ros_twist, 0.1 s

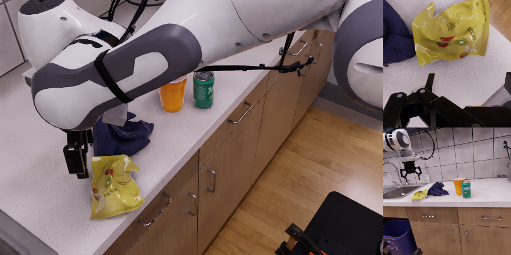R 585 129 323, 0 0 -100, -66 75 0, 87. Camera 93 427 949, 43 -56 -71, -79 -61 0

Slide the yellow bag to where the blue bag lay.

finished: true
